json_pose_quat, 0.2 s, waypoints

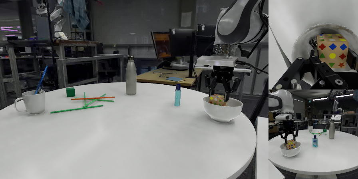R 305 -145 98, 0 2 -100, 96 -27 0, 55. Camera 198 598 302, 57 -78 -24, -81 -59 0
{"arm": {"position": [0.305, -0.145, 0.098], "rotation": [0.007, -0.796, -0.605, -0.007], "gripper": 0.055}}

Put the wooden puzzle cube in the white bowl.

{"arm": {"position": [0.300, -0.148, 0.094], "rotation": [0.000, -0.792, -0.610, 0.001], "gripper": 0.020}}
